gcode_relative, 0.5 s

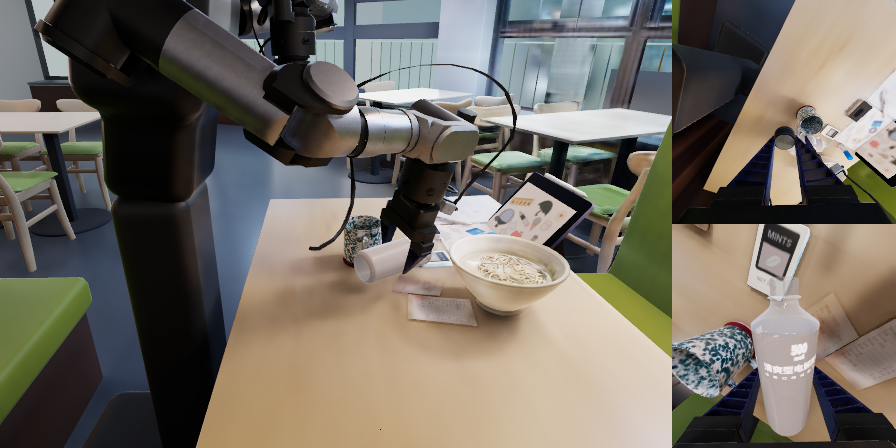R 397 -32 53, -15 23 -96, 49 -83 -27, 66. L 200 97 280, 0 -1 -100, 82 57 0, 30. Camera 254 -821 468, 2 92 -39, 100 -3 0

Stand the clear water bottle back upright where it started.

T1 G91 G1 X0.6 Y-1.2 Z5.3 A0.0 B0.0 C0.0 S25.4
T2 G91 G1 X0.0 Y0.0 Z0.0 A0.0 B0.0 C0.0 S0.0
